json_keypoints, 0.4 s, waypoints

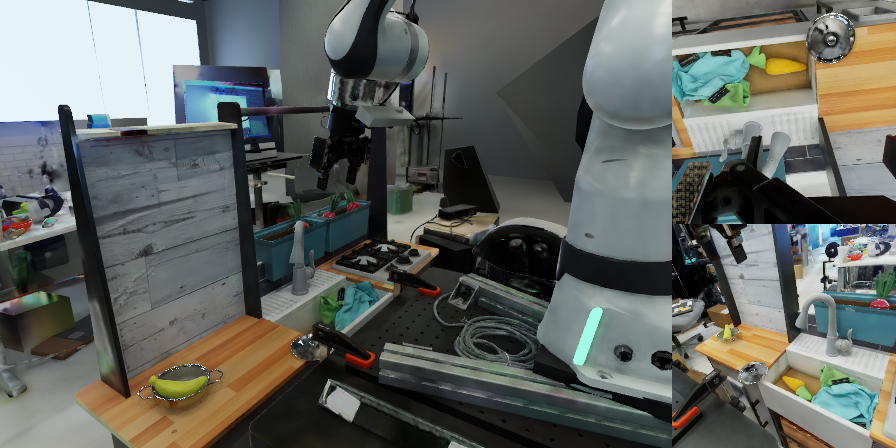R 482 -87 344, 19 0 -98, 8 100 2, 85. Camera 4 569 509, 57 -77 -29, -81 -59 0
{"arm": {"points": [459.6, -87.3, 462.3, 478.1, -139.4, 343.6, 486.2, -35.0, 345.3]}}

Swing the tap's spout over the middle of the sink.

{"arm": {"points": [492.3, -114.7, 413.0, 522.5, -167.3, 296.9, 529.9, -62.9, 298.7]}}
